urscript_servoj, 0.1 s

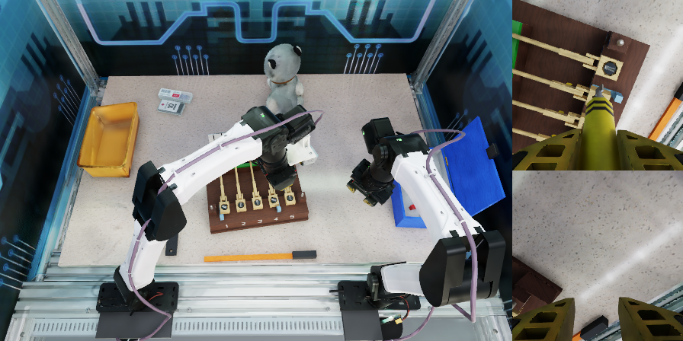R joints 8 75 62 -71 -3 53, 225 -262 143, 9 7 -99, -69 -72 -11, 27. L joints -54 119 119 -78 3 8, 253 -55 176, 7 -17 -98, -89 -45 2, 21. Camera -173 7 956, 50 0 -87, -1 -100 0
servoj([0.1435, 1.3105, 1.0816, -1.2354, -0.0520, 0.9178]) # right
rq_move(181) # right
servoj([-0.9338, 2.0841, 2.0763, -1.3677, 0.0552, 0.1478]) # left
rq_move(199) # left

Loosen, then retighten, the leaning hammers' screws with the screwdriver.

servoj([0.1603, 1.2775, 1.0180, -1.1718, 0.0761, 0.8416]) # right
rq_move(185) # right
servoj([-0.9396, 2.1061, 2.0505, -1.4248, 0.0117, 0.1487]) # left
rq_move(255) # left
